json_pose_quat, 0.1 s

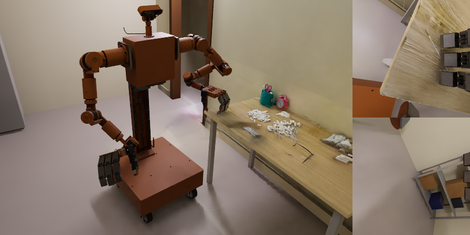R 505 -447 17, 58 15 -80, -16 98 6, 114, tips -129 -30 147, -226 -162 111, -205 -196 107, -176 -221 95. L 187 439 27, -13 -19 -97, 46 86 -23, 69, tips -135 54 133, -162 133 128, -140 161 120, -111 184 113. Base. Camera 1590 -904 987, -72 51 -47, 58 81 0
{"right": {"position": [0.505, -0.447, 0.017], "rotation": [0.312, -0.067, 0.946, 0.056], "gripper": 0.114, "thumb": [-0.129, -0.030, 0.147], "index": [-0.226, -0.162, 0.111], "middle": [-0.205, -0.196, 0.107], "ring": [-0.176, -0.221, 0.095]}, "left": {"position": [0.187, 0.439, 0.027], "rotation": [0.039, -0.246, -0.962, 0.109], "gripper": 0.069, "thumb": [-0.135, 0.054, 0.133], "index": [-0.162, 0.133, 0.128], "middle": [-0.140, 0.161, 0.120], "ring": [-0.111, 0.184, 0.113]}, "base": [0.000, 0.000, 0.000]}

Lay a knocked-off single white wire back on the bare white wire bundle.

{"right": {"position": [0.505, -0.447, 0.016], "rotation": [0.311, -0.067, 0.946, 0.056], "index": [-0.225, -0.162, 0.112]}, "left": {"position": [0.154, 0.450, 0.026], "rotation": [0.031, -0.161, -0.980, 0.113], "gripper": 0.068, "thumb": [-0.135, 0.053, 0.134], "index": [-0.163, 0.133, 0.127], "middle": [-0.140, 0.161, 0.119], "ring": [-0.112, 0.185, 0.113]}}
